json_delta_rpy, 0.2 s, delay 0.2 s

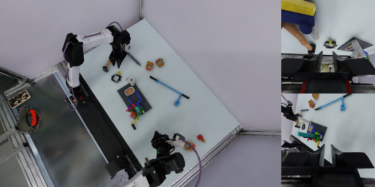R 281 -243 192, 59 57 -57, 35 -82 -45, 22. L 337 292 86, -13 -16 -98, 40 -91 10, 36. Camera 217 -169 955, 15 21 -97, 81 -59 0

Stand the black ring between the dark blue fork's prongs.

{"right": {"grip": 0.27}, "left": {"position": {"x": 0.1, "y": 0.7, "z": 0.1}, "rotation": {"roll": 0.2, "pitch": 0.1, "yaw": 0.1}, "grip": 0.43}}
